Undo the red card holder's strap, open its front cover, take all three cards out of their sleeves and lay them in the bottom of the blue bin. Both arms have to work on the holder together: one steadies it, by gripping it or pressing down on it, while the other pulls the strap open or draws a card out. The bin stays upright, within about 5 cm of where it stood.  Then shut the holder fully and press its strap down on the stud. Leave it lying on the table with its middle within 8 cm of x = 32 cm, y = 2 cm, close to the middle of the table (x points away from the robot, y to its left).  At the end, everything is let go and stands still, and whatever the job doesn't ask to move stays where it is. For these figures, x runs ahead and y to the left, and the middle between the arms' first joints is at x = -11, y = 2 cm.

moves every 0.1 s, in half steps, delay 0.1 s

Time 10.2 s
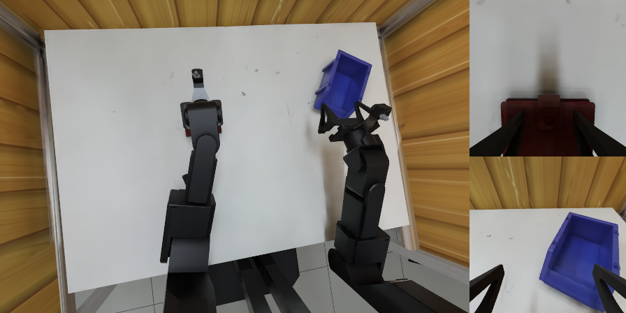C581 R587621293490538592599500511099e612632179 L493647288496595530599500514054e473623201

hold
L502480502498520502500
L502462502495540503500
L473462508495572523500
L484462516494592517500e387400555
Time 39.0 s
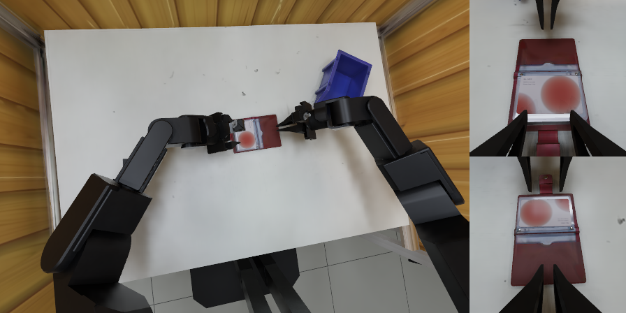C581 R546642277430571489485500599010e636601235 L520646273576565511514500401047e438597211

R429496488
R443500490500496500500
R451502489
R455500492
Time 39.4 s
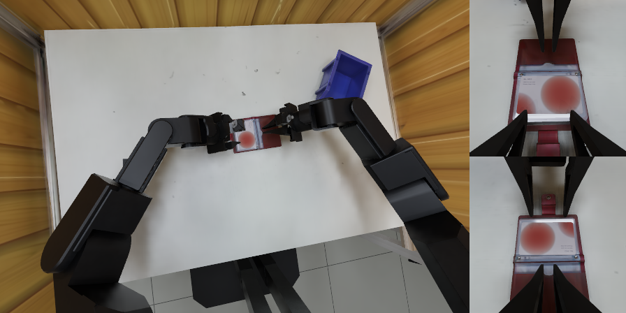C581 R538642276430571489484500599010e631603237 L520646273576565511514500401047e438597211

R463500493
R473506492
R478512495
R482520496
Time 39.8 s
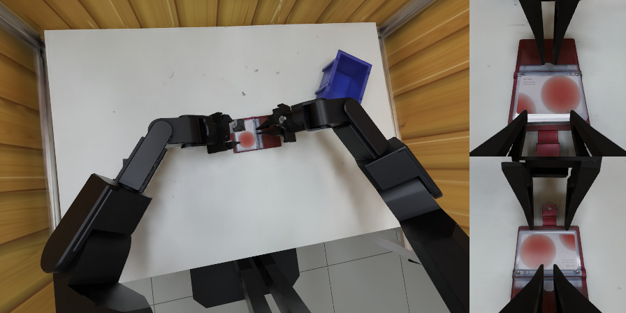C581 R534642275430570488484500599010e628604238 L520646273576565511514500401047e438597211

R483522494
R483524492
R485520492
R487514492
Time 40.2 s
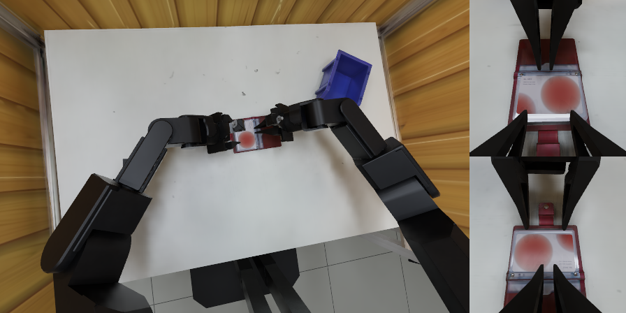C581 R533644276429570489484499599010e626604238 L520646273576565511514500401047e438597211

R487510492
R487510490
R487510490
R491506493
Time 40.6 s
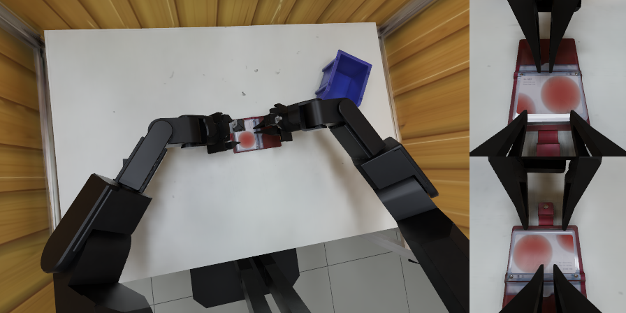C581 R531644276429570489484499599010e626605238 L520646273576565511514500401047e438597211

R497506494
R501506496
R501506496
hold
